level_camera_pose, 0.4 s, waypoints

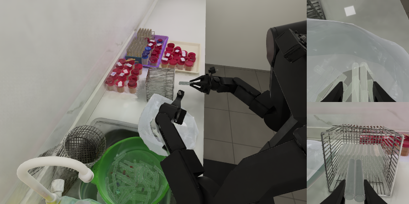R 206 634 740, -100 -1 6, 6 0 100, 21. L 108 666 545, 28 79 54, 89 1 -46, 34. Camera 749, 0 73 69, 100 0 0
R552659435400499506506500600021 L527667386528579554589501454034

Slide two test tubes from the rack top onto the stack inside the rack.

R552659435400499505505500600014 L527668386528579554589500454034
